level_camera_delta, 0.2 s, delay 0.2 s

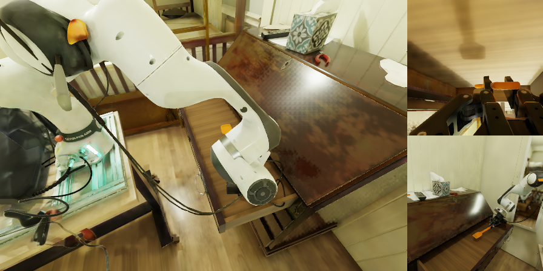R 86 552 431, -4 59 80, -100 1 -6, 21. Camera 667, -5 72 69, 100 8 0

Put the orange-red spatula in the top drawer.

R497570495497496501479
